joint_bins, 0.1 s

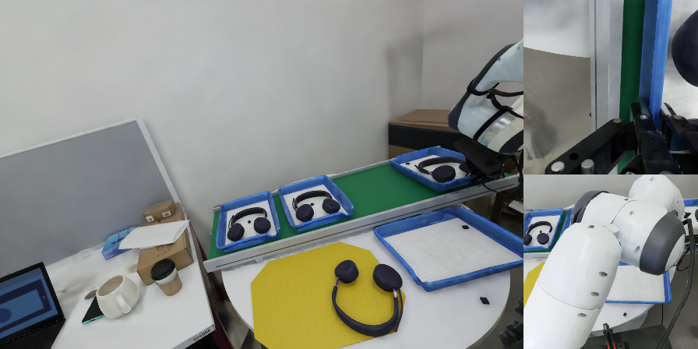R joints -44 56 4 -90 46 165 15, 569 -500 89, 46 -8 -89, 87 -15 46, 10. Camera 58 315 599, 90 -17 -40, -28 -93 -24

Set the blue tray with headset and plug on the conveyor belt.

128 128 128 128 128 128 128 0
